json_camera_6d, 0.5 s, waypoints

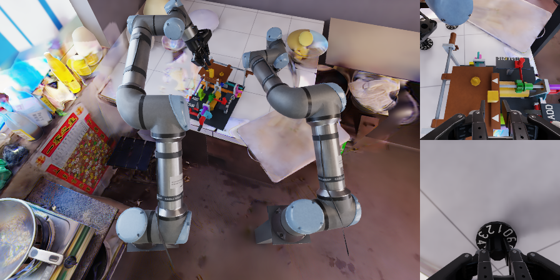R 385 -427 1399, 22 30 93, -62 -69 37, 23. L -13 -376 1142, 45 58 68, -42 81 -41, 30. Camera 1068, -2 -47 -89
{"right": {"position": [0.385, -0.427, 1.399], "rotation": [-0.753, 0.658, -0.033, -0.619, -0.690, 0.375], "gripper": 0.023}, "left": {"position": [-0.013, -0.376, 1.142], "rotation": [0.786, 0.103, -0.610, -0.423, 0.809, -0.408], "gripper": 0.030}}

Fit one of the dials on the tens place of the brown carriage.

{"right": {"position": [0.387, -0.434, 1.386], "rotation": [-0.754, 0.657, -0.032, -0.618, -0.691, 0.375], "gripper": 0.000}, "left": {"position": [-0.013, -0.376, 1.142], "rotation": [0.786, 0.104, -0.610, -0.423, 0.809, -0.407], "gripper": 0.029}}
